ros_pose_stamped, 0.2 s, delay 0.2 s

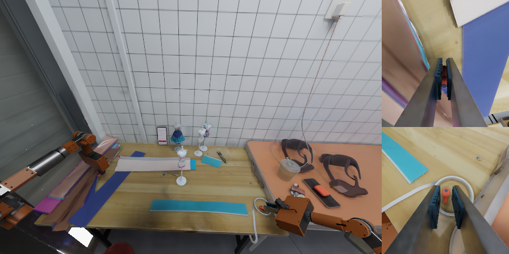R 375 -397 51, 54 47 -71, 65 -76 -1, 16. L 567 541 52, 3 -1 -100, -40 -92 0, 5. Base. Camera 56 -1 739, 83 0 -56, 0 -100 2
right_pose: {position: {x: 0.3747, y: -0.3973, z: 0.0515}, orientation: {x: -0.867, y: -0.318, z: -0.359, w: 0.136}}
right_gripper: {position: 0.0159}
left_pose: {position: {x: 0.5669, y: 0.5413, z: 0.0517}, orientation: {x: 0.979, y: -0.203, z: 0.014, w: 0.004}}
left_gripper: {position: 0.0050}
base: {forward: 0.0000, left: 0.0000, turn_left: 0.000}

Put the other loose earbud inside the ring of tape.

right_pose: {position: {x: 0.3721, y: -0.3810, z: 0.0759}, orientation: {x: -0.862, y: -0.335, z: -0.354, w: 0.144}}
right_gripper: {position: 0.0155}
left_pose: {position: {x: 0.5029, y: 0.5334, z: 0.0718}, orientation: {x: 0.960, y: -0.245, z: -0.131, w: 0.034}}
left_gripper: {position: 0.0000}
base: {forward: 0.0000, left: 0.0000, turn_left: -0.001}
